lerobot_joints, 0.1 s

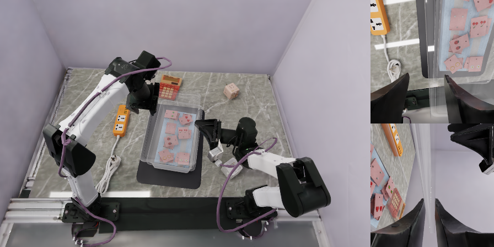R joints 15 74 20 47 -65 -95, 268 -90 202, 16 98 -6, 2 6 100, 13. L joints -34 103 113 -79 -7 -24, 306 105 249, 35 -10 -93, -16 -99 4, 51. Camera -185 21 933, 53 -7 -84, -4 -100 7
{"right_j1.pos": 14.9, "right_j2.pos": 73.6, "right_j3.pos": 19.8, "right_j4.pos": 46.9, "right_j5.pos": -65.3, "right_j6.pos": -94.6, "right_grip.pos": 16, "left_j1.pos": -34.5, "left_j2.pos": 102.7, "left_j3.pos": 112.6, "left_j4.pos": -79.3, "left_j5.pos": -7.1, "left_j6.pos": -23.9, "left_grip.pos": 61}

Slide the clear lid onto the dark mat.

{"right_j1.pos": 14.9, "right_j2.pos": 73.6, "right_j3.pos": 19.8, "right_j4.pos": 46.9, "right_j5.pos": -65.3, "right_j6.pos": -94.5, "right_grip.pos": 0, "left_j1.pos": -34.8, "left_j2.pos": 100.9, "left_j3.pos": 105.6, "left_j4.pos": -74.1, "left_j5.pos": -7.3, "left_j6.pos": -24.2, "left_grip.pos": 43}
